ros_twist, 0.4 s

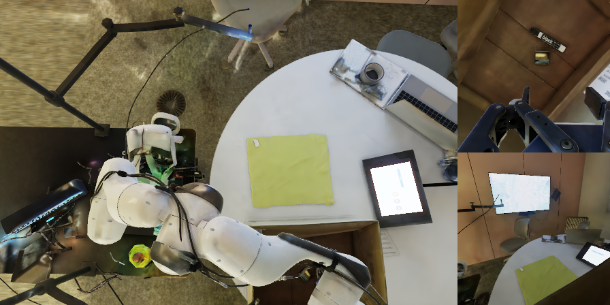R 687 -258 300, 0 1 -100, 66 -75 -1, 68. Camera 353 -4 1370, -1 18 -98, 100 6 0

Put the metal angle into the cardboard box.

twist: {linear: {x: 0.000, y: 0.003, z: -0.003}, angular: {x: 0.00, y: 0.02, z: 0.00}}
gripper: {position: 0.068}
